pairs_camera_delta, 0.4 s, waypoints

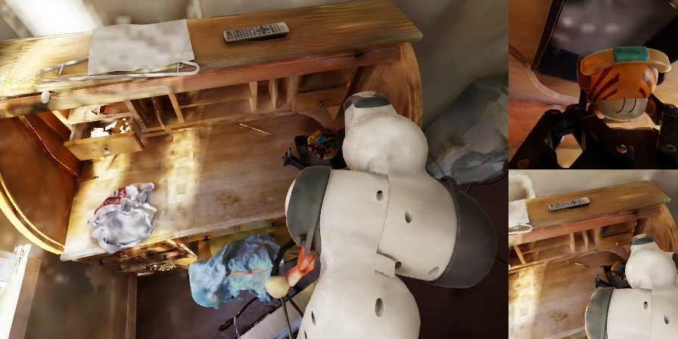R 254 -107 908, -44 -8 90, -77 55 -32, 70. Camera 1026, 0 -49 -87

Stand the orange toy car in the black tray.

position x=+3 y=+26 z=+59 rotation rx=-0.1 ry=+0.5 rz=+0.0 grip=-40
